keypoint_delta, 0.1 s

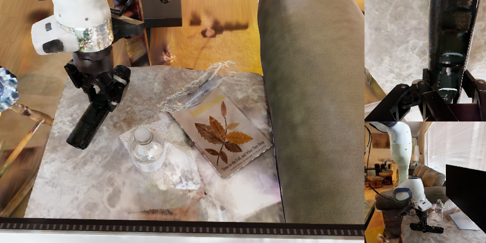R -179 511 316, -9 98 -19, 93 1 -38, 47. Camera 575, 0 89 46, 100 0 0

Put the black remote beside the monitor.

R476507463544501479471499516
